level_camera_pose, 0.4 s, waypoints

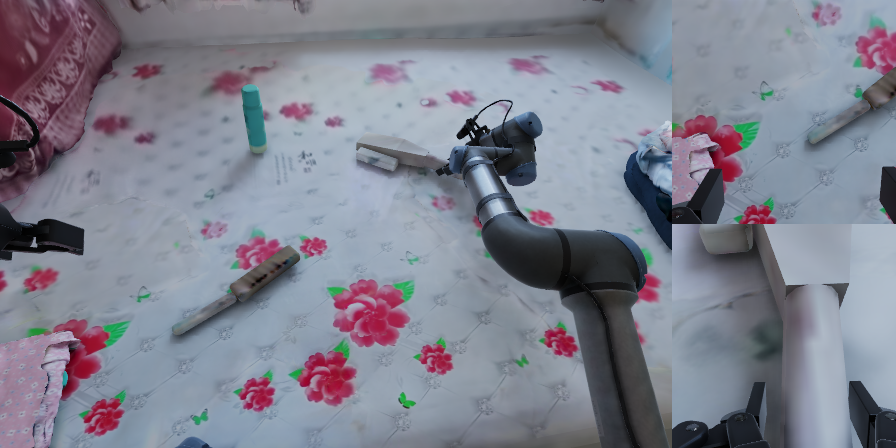R 366 813 1005, -55 77 34, 54 1 84, 50. L -394 428 336, -5 88 47, 99 0 11, 87. Camera 841, 1 74 68, 100 -2 0
R592703501445577534554501584050 L401607334495588547599500511087

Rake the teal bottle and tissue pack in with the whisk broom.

R587702497441576528543500590009
